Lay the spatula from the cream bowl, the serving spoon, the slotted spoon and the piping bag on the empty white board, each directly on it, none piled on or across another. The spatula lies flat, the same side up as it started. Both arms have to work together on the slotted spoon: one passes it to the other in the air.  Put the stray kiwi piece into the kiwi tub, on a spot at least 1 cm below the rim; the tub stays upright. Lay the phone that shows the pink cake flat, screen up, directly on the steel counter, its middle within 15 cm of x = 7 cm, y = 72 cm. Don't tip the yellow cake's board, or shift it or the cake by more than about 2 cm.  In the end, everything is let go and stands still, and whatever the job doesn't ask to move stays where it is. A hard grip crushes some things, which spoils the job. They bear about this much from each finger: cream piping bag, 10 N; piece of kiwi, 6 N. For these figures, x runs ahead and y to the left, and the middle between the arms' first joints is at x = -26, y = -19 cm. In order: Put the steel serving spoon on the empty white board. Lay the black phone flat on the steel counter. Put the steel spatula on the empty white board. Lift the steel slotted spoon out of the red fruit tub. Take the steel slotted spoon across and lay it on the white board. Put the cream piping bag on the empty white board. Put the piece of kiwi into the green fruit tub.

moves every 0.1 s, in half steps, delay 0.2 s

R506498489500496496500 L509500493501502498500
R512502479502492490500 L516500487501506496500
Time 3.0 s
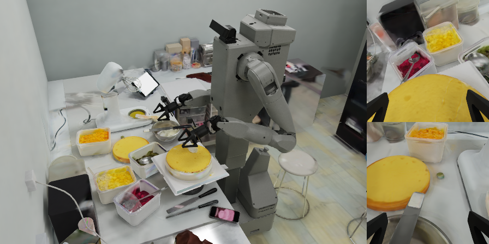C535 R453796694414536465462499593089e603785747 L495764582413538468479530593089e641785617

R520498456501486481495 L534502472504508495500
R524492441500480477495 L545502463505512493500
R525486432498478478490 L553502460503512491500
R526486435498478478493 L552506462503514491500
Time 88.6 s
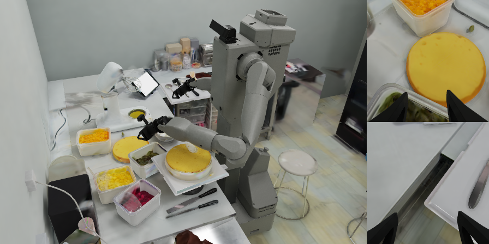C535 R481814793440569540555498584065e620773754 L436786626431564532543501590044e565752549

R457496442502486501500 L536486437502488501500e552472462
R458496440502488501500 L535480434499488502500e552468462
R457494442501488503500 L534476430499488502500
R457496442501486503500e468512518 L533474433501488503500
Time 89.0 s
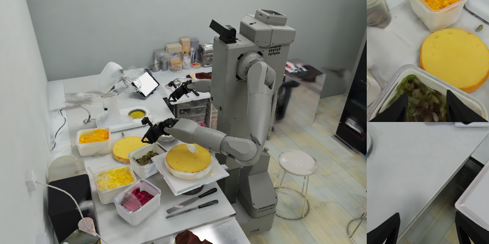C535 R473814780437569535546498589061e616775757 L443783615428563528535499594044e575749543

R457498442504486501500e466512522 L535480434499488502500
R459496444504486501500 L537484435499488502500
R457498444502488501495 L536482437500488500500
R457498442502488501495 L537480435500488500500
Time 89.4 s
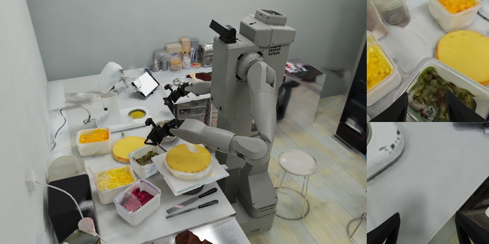C535 R466813767433568529538497592061e610778759 L449777602424561522528500596044e585742537

R457498442502486501500 L534476436499488502500
R457498444502486501500 L535476434499488502500
R455498447502486501500 L537480435499488502500
R454498445502486501500e449514517 L537480435499488502500
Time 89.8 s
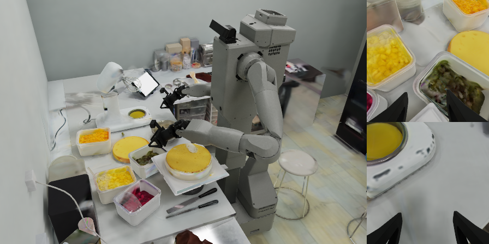C535 R458813755431568523529497596057e603781759 L455771590422560516520500598044e594736532

R452498444502486501495e444514518 L535478434499486502500
R452498446502486501495 L534478436499486502500e552462487
R452498446500486500500 L535478438499488502500e551462489
R452496446500486500500 L537484441500488500500
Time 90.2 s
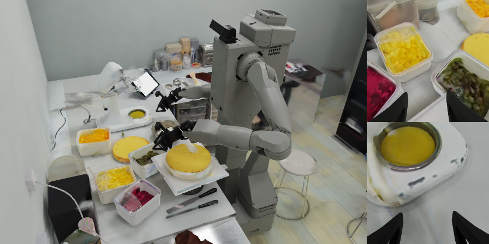C535 R450814743429568517520496598053e594784761 L461766578419558509511500599044e604727528

R449496447500486500500 L532492454499492497500
R449496447501486498500 L523492466498494499500
R447496447501486498500e427506520 L511494483
R445496446500484500500e425504526 L504500495
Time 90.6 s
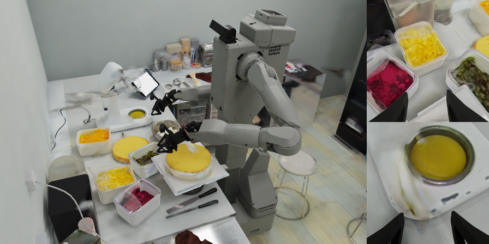C535 R442814732428569510510496599052e583787761 L467762567418558503504500600044e612720527

R444494454501484498495
R442494460501486498495
R441494451499484497500e417498516
R446496444500482496500e412492525
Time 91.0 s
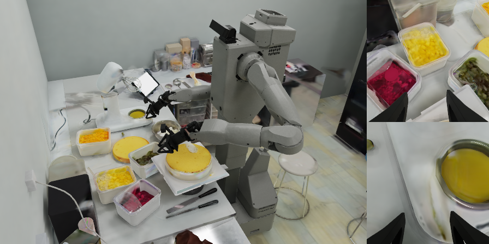C535 R432814721429570503500496600048e569788764 L467761566418557502503500600044e613719526

R440492461501484496500
R433488467501486498500
R437492458500484496500e406482519
R441498451500484496500e403474526
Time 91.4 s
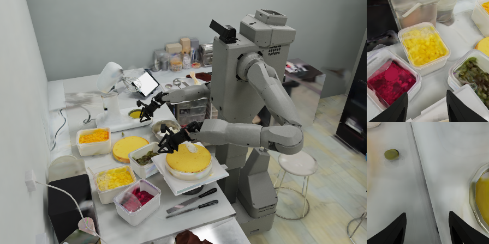C535 R423814710432573494488497599047e554788765 L468762566418557503503500600044e613719526

R437496462503484497500
R429492472503488499500
R437498462500486496500e409468511
R446504461500488496500e412462519
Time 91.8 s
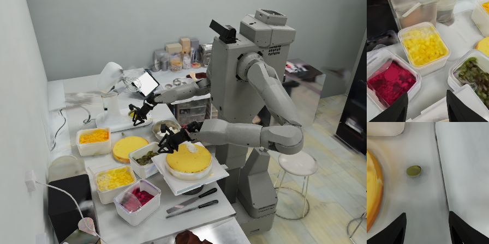C535 R412815700437576485476499597047e537784768 L468762566418557503503500600044e613719526

R457498484503492499500
R452494502503496503500
R467506490e452472514
R476514485501494498500e453470517
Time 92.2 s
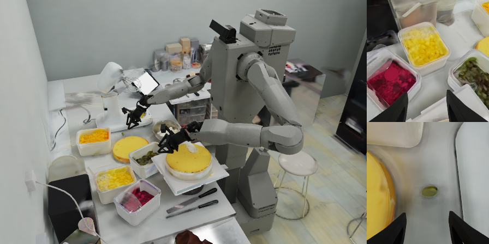C535 R405816692441578480469501595047e524780768 L468762566418557503503500600044e613719526

R477508494
R469498508502500501500
R480498501e469474516
R490506498e468472522
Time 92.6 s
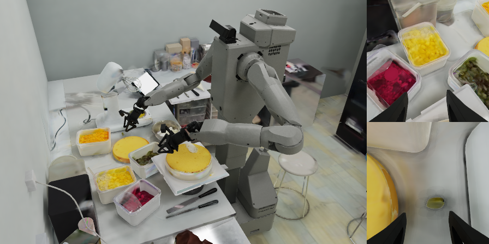C535 R400818689442578478465501594047e516775770 L468762566418557503503500600044e613719526

R487506506
R478504513501500503500
R484508503
R492506499e484484509
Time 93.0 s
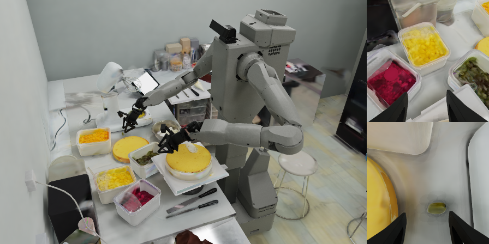C535 R399820688443579477464501593047e512772772 L468762566418557503503500600044e613719526

R497502501e488486510
R495496509
R489492513
R493496508
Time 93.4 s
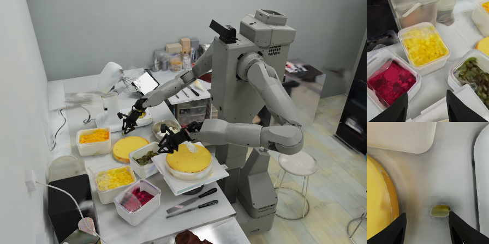C535 R399822687444579476463502593047e510770772 L468762566418557503503500600044e613719526

R496498505
R497498503
R497500503
hold
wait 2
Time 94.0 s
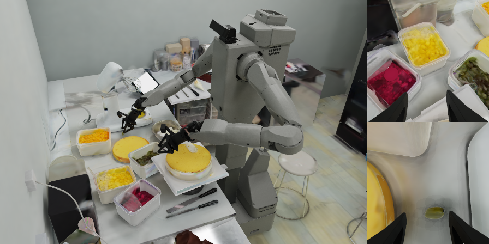C535 R398821688443579477464501593047e510770773 L468762566418557503503500600044e613719526

hold
R498508506500496500500
R496514511500490500500
R491522514502492501500
R488526515502496501500e480478514
R490524505500496500500e479480510
